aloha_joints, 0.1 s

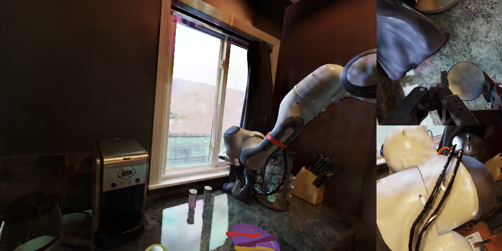R joints -11 8 10 -129 -49 138 -25, 561 -90 161, 15 -48 -86, -84 40 -37, 45. Camera 41 577 528, 86 -51 -10, -50 -86 8
[-0.198, 0.146, 0.182, -2.255, -0.848, 2.411, -0.432, 0.51]

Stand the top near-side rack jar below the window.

[-0.176, 0.332, 0.212, -2.037, -0.794, 2.262, -0.679, 0.06]
